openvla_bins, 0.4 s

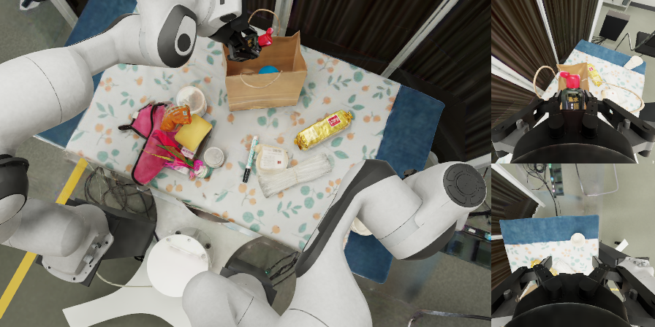R 330 94 950, 1 19 98, -42 89 -17, 85. L 14 -286 997, 58 12 81, 8 98 -20, 46. Camera 1248, -1 -19 -98

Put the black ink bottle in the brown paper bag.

128 128 128 128 128 128 255 130 132 156 128 128 131 18
